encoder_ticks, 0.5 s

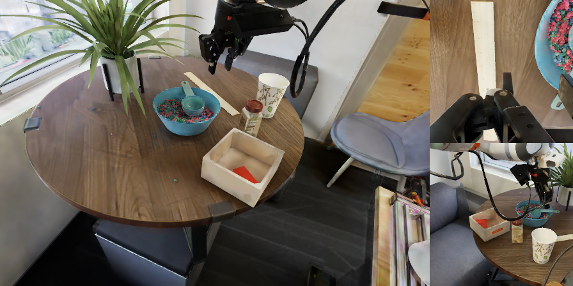R joints 5 15 -1 -94 -11 119 33, 687 9 148, 18 -14 -97, 45 89 -4, 45. Camera 423 523 399, 33 -67 -66, -85 -51 10
2100,2224,2036,979,1928,3404,2427,45

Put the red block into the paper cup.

2130,2102,2068,846,1986,3352,2480,45
